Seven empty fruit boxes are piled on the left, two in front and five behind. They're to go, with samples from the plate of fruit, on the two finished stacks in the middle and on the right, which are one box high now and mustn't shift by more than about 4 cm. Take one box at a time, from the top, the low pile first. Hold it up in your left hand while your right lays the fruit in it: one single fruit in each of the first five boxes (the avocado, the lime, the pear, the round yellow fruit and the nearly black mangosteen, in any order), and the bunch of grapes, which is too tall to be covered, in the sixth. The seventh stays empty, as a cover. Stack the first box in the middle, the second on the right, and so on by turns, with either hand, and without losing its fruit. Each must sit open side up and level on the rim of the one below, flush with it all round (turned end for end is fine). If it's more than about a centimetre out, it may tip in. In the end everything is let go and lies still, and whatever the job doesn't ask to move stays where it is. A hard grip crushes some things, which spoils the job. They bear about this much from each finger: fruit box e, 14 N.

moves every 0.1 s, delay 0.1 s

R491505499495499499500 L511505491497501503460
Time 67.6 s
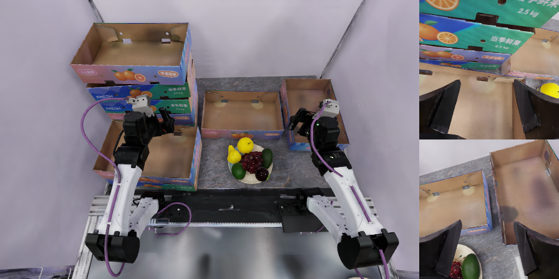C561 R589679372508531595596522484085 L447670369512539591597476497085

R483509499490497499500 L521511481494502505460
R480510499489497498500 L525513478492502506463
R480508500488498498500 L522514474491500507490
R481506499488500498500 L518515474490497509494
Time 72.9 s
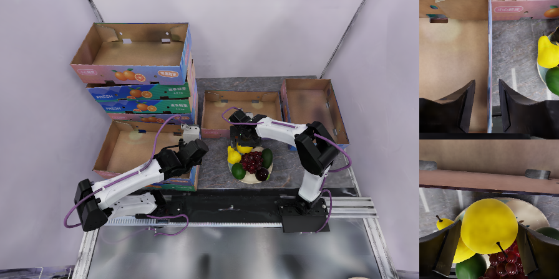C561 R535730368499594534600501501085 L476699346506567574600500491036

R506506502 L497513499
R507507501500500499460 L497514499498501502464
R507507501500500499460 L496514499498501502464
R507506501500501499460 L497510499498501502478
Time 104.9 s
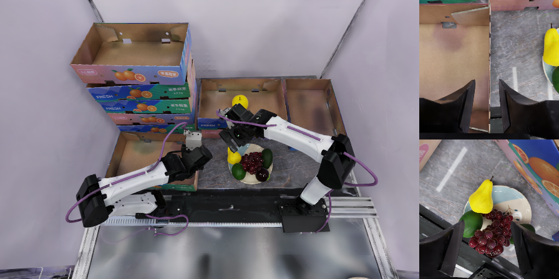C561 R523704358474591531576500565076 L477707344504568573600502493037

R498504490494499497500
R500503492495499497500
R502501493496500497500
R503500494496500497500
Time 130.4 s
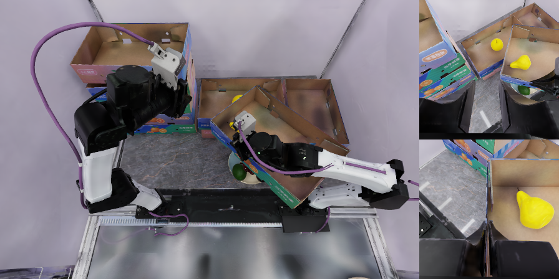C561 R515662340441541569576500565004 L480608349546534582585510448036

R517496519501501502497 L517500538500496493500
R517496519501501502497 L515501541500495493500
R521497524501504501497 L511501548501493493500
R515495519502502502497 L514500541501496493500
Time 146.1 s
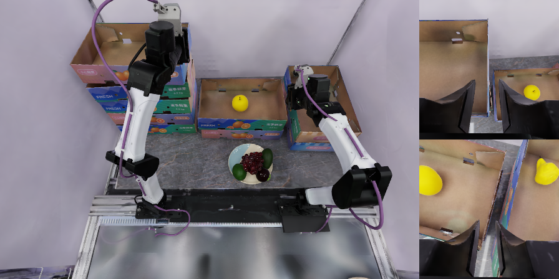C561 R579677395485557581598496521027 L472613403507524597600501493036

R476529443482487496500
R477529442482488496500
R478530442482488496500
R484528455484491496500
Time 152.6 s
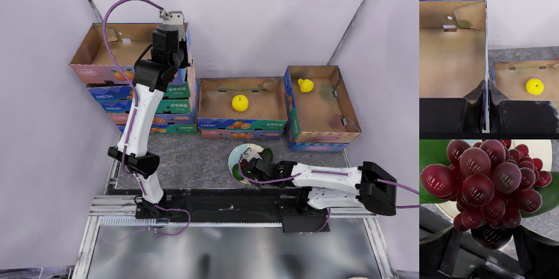C561 R549729333484585550575477562072 L472623407506534594600500493004

R501500504501501500460 L499481497506500500497
R500500502501501500460 L499481496506500500498
R500500502501500500460 L498482496506500500498
R500500501501500500460 L498482496506500500498
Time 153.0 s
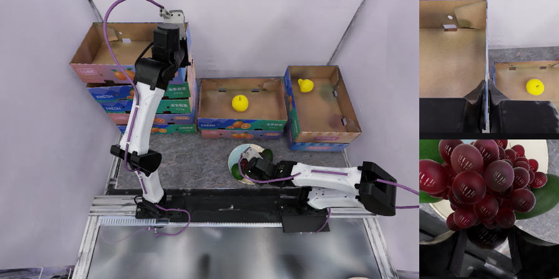C561 R550729334485585551575476562060 L472623408506534594600500494004

R502489499 L498482496506500500498
R503479496 L498482496506500500498
R505464494 L498482497506500500498
R505452492 L498482497506500500498
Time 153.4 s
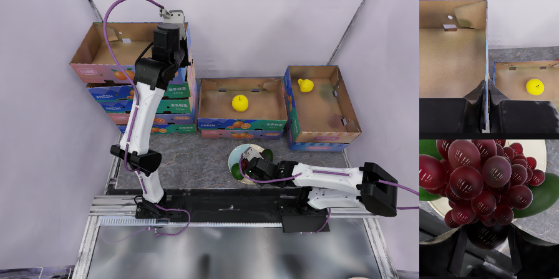C561 R551728333485584551575476562060 L472623408506534594600500494004

R504457493 L498482497506500500498
R505458492 L498483497506500500498
R508461492498501497490 L498484498506500500498
R506459492498501497490 L497485498505500500498
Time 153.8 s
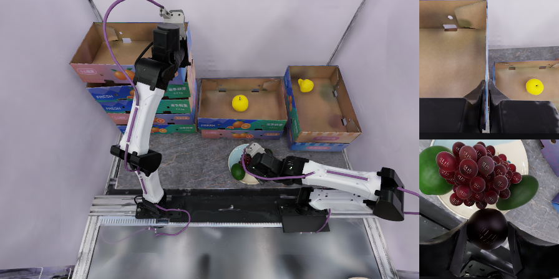C561 R550715333483583553575476561060 L472623407506534594600500494004

R505466493 L497485499505500500498
R507473493498501498490 L497485499505500500498
R508478493498501497490 L497488499504500500498
R506477494 L498493500
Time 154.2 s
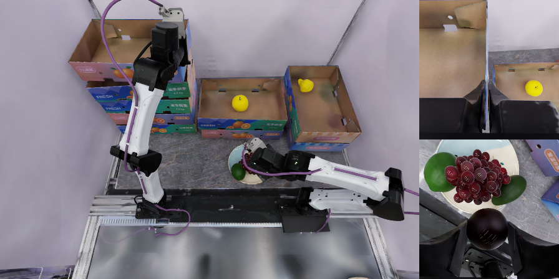C561 R551706333484583553575476561060 L472620407506531595600500493004

R503478495 L498496499
R503482495 L498497499
R503485495 L498498499
R503485495
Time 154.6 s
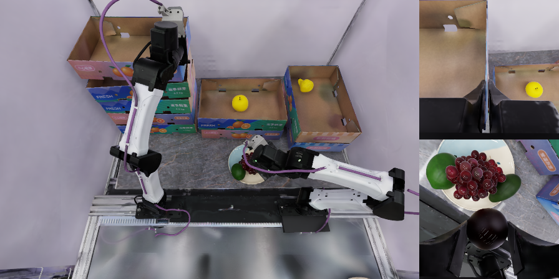C561 R551701333485584552575475561060 L472619407506530595600501493004

R502484495
R502484495 L500503501
R501487495 L501505502
R501490496 L501505502
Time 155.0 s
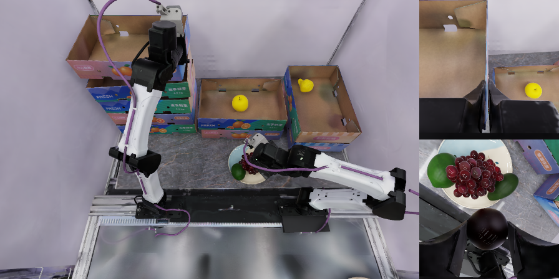C561 R551698332485584552575475561060 L472618406507529596600500493004

R501492496 L501505501
R501493496 L501505502
R501492496 L501505501
R500492496 L501505501
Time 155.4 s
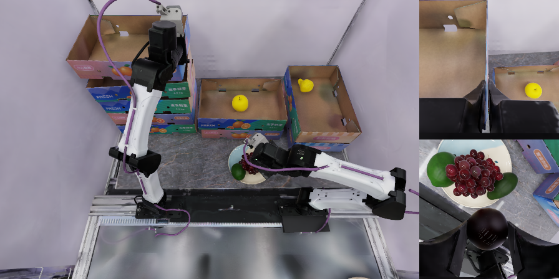C561 R552698332486584552575475561060 L472618406507529596600500493004

R500493497 L501504501
R501497498 L501504501
L501502501
L501502501
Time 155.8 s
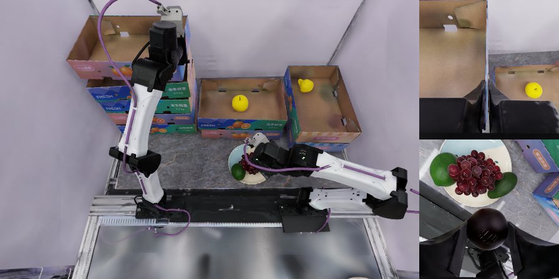C561 R552696331485584552575475561060 L472618407507529595600500493004

L501502501
L501502501
L501502501
L500502501
L500502501
L500502501
L501502501
L501502501
R496493502500499501490 L501502501
R493486503499498503490 L501502501
R489478505499498504490
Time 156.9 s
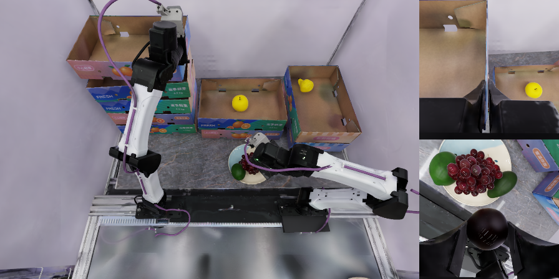C561 R552695331485584552576476561060 L472618407507529595600500493004

R488474505499497505490
R488475505497496504490 L500500499
R489476504496496503490 L500499498
R489475504496495503490 L499497486498501500498
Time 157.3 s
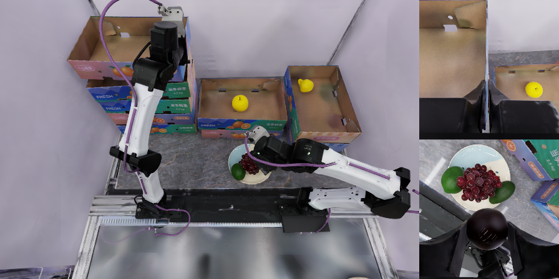C561 R548687334479582554577480561060 L472619407506530595600501493004

R488474503496495504490 L498495475496501500498
R489476503496495504490 L497493461496503500498
R489477503496495504490 L499492452497504499498
R491485501496495502490 L499496457497504499498
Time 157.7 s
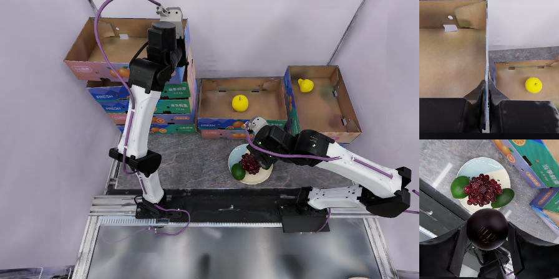C561 R544678336474581553576484563060 L472618402508532594600501491004

R491484501496495502490 L501495454498506499498
R490482502496495502490 L504494454500507498498
R488478503496495504490 L512500452499511499498
R488477504497495504490 L517500451498514499498
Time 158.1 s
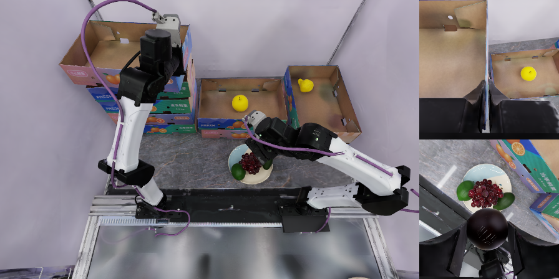C561 R541671337470580552575487564060 L472616389513533593599501486004

R491484502496495503490 L515497460499513499498
R491484502496495503490 L515498461499514499498
R490484502496495503490 L516501459498516501498
R490485502497495503490 L515504462497516501498
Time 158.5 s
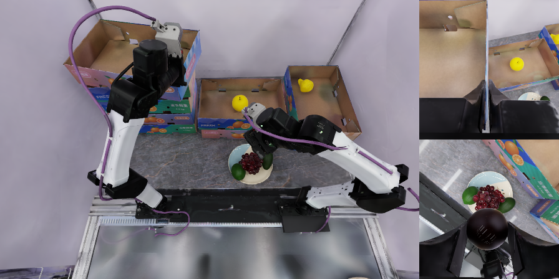C561 R538665338465579550575491566060 L477613377525532591596499474004

R489483502497495503490 L516501458498518501498
R490483503497496503490 L516500456499519502498
R490484503497496503490 L515501460499517503498
R490483503497496503490 L518502459499519503498
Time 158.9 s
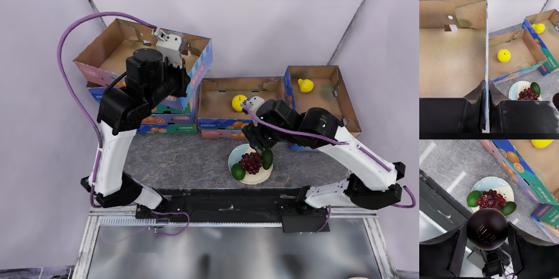C561 R535659340462578549574494567060 L482611365539532586591498459004

R491482502497495503490 L520503459499520503498
R492483502497495503490 L519502464499519502498
R492480501497495503490 L521502461500521501498
R493477500497495503490 L522503460500522500498
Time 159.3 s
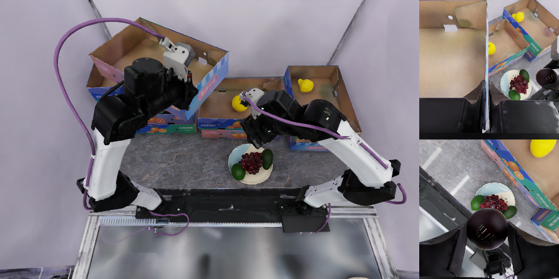C561 R532652341458577549573496568060 L488612354554534577582499443004

R494481500497496502490 L518503467501519500498
R499482497498496502490 L519506469501521501498
R504485493497496501490 L520508472501523501498
R511485489498496502490 L521508474501527501498
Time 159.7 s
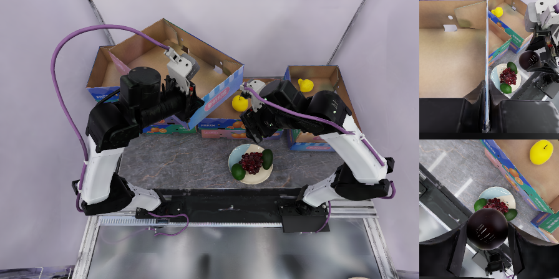C561 R531645341455575548572499569060 L492613344567535566571499429004

R516487485498496502490 L521505475501530499498
R523495482498496501490 L515499480502530498498
R527495481498495502490 L508496485503529497498
R532497481499495503490 L503492490503529497498
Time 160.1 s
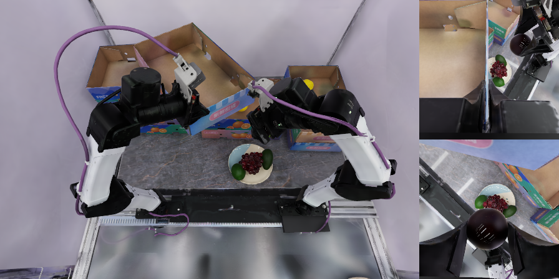C561 R535641338453574548571500570060 L496615339579537549554498416004

R535502483498495503490 L501491492503530498498
R537509486497494502490 L503492491502534498498
R537511488496493502490 L504496489502537498498
R530512493496492502490 L507506480501538498498
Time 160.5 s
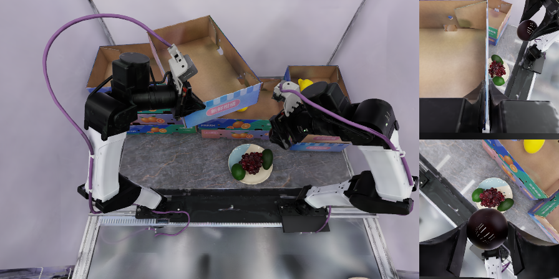C561 R549641334451572549572502569060 L494613342587536534537499407004

R521510495497491503490 L509514472500538497498
R508507498497489503490 L510525462499537497498
R500505501498489504490 L510530459499536496498
R494503502498489503490 L507525466499528495498
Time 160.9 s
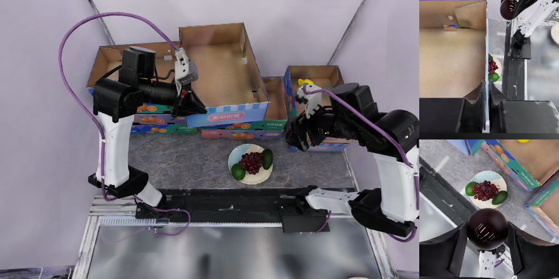C561 R560642333451572550574504567060 L495619339592538507509498400004

R490499503499490504490 L501523467501522494498
R488493503501492504490 L496524465500519492498
R488489505502494505490 L493528463501518492498
R489489505502495505490 L495516470502514491498
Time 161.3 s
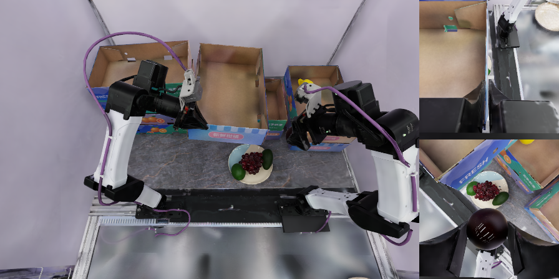C561 R560642334448571548571504570060 L495632333591541491492495400004

R487486504503495505490 L495516474502512490498
R485484503503496505490 L493520476501510490498
R482480505504497505490 L490529475499508491498
R484484504503498504490 L493519479499507491498
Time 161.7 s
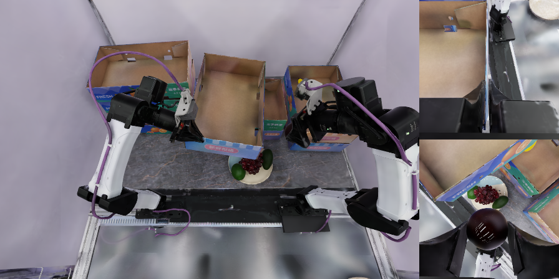C561 R558639335446568549569504572060 L491641328590541486486497401004

R479488507 L498517474500507490498
R474491509500501501490 L503519470499507489498
R473492509 L504519470498506489498
R467498513498503499490 L512510468498507490498
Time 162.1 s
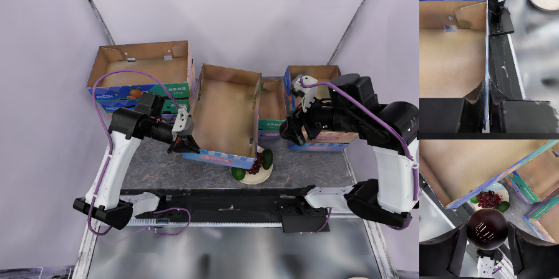C561 R552635335444567548567503574060 L488652323590542485485498401004

R465505514497504497490 L521501469498509490498
R461511514497504496490 L529501470497511491498
R464515513497504497490 L529504474495509493498
R469516513497504498490 L527505482495507495498
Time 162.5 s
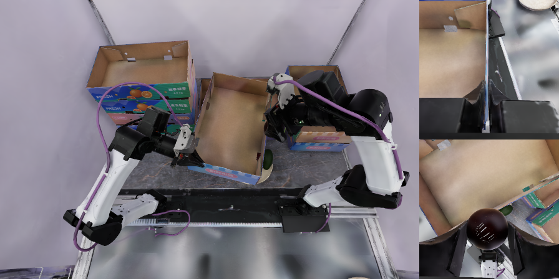C561 R541638338449573546567501574060 L492655312590538478476501403004

R480508510499503501490 L519503492496503496498
R482507508499502502490 L517504495497502496498
R482509507 L515506495497502496498
R480512506499501501490 L514508492498503497498
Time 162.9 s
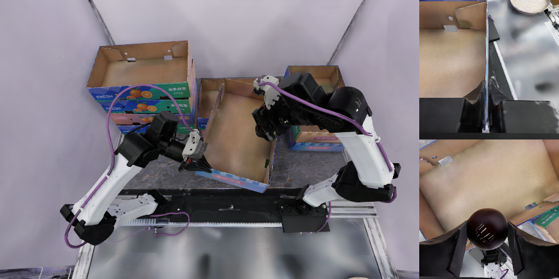C561 R537642340452575546569500572060 L498657310589536474472499404004

R481511506 L513507490497505497498
R482507506499500502490 L511505492498504496498
R484507506 L510505493499504496498
R484507506 L509505493499504497498
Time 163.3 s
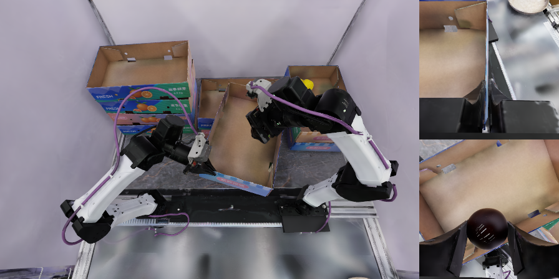C561 R534645341454576545570500571060 L501660308589536472471498404004

R484508505 L509504491499504497498
R484507504499499501490 L508504492499504497498
R486505504 L506504493498503497498
R488503504 L504503495498503497498
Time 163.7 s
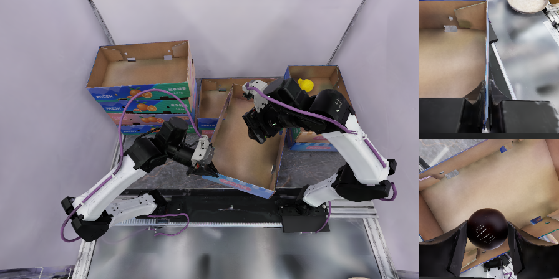C561 R532647341454577545570500572060 L503661307588536471469499405004

R490502504 L503501495498502497498
R491501503 L502500495499503497498
R491500503 L502500494499503497498
R491500503 L502500494499503497498
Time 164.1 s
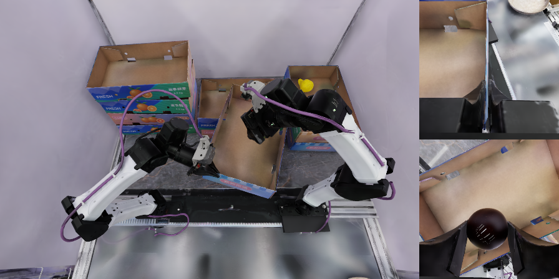C561 R532647341455577545570500572060 L503661307589536471470499405004

R492501503 L501500494498503497498
R494501501 L501499495498503498498
R496501500 L501497496499503498498
R498501499 L500497496499502498498
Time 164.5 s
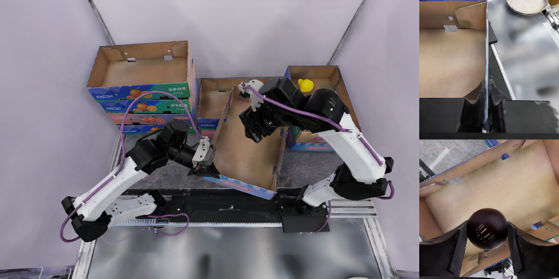C561 R530647342454576545570500571060 L504662306589535470469499405004

R499501498 L500498498
R500502498
R500502499
hold
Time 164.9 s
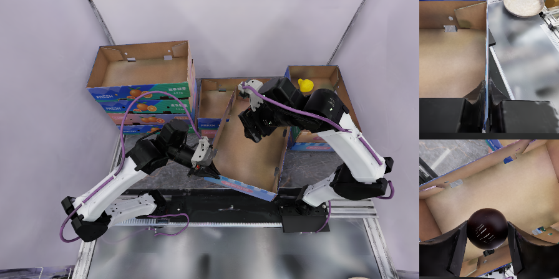C561 R529647342453576545570501572060 L504661306589533468467499406004

hold
hold
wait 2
R502515499498501498490
R502530498495500496490
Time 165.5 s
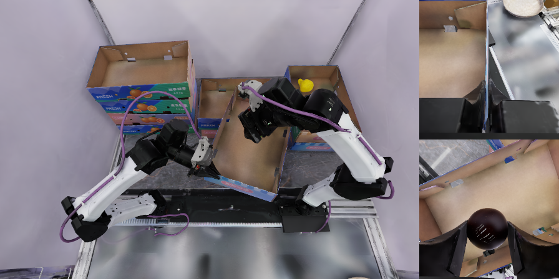C561 R529648342453577544569501572060 L504661306589533468467499406004

R503538497494500494490
R502536498494500496490
R501533499495500497490
R502535499495501497490
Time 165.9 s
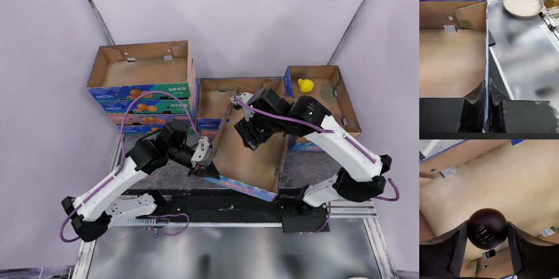C561 R530662341461584537569501573060 L504661306589533468467499406004

R502523500497501499490
R502522500498501500490
R502521501499501501490
R503521501
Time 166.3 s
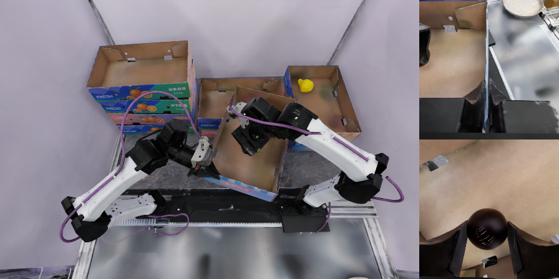C561 R530673340465588531569501573060 L504661306589533468467499406004

R502517502
R500507503501501503490
R501501504502501503490
R502498504 L501498500
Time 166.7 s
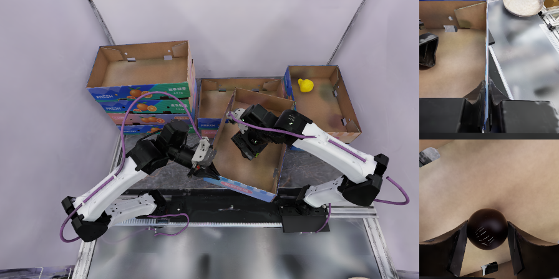C561 R530679339465589530568502573060 L504662305589534468467497406004

R503497503 L501498500
R503493502502501501518 L501498500
R503488502502501501518 L501498501
R504468502503501502518 L501498501
